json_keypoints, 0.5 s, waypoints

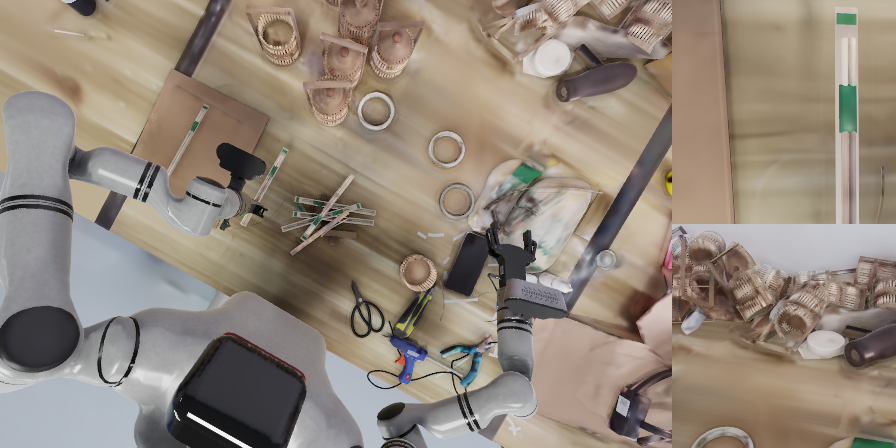R 429 -332 197, 79 20 -58, 25 -97 1, 66. L 191 193 73, -1 -2 -100, 0 -100 2, 9. Camera 295 20 961, -5 -3 -100, 50 -86 0
{"right": {"points": [334.1, -355.6, 266.7, 418.3, -290.3, 196.9, 439.6, -373.2, 197.6]}, "left": {"points": [191.4, 195.3, 192.8, 190.7, 178.7, 73.0, 190.8, 208.0, 72.5]}}

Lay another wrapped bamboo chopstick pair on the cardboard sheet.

{"left": {"points": [191.4, 392.5, 186.9, 187.9, 381.5, 67.0, 187.9, 401.5, 66.9]}}
